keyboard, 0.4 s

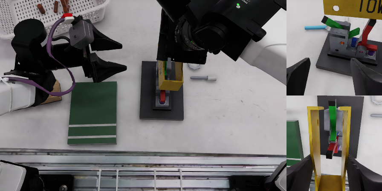R 64 486 283, -14 86 49, 99 17 -1, 45. L -63 538 311, 97 7 21, 21 0 -98, 60. Camera 690, -1 93 36, 100 1 0

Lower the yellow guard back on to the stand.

R> a2 f12 s1 x15 L> x1
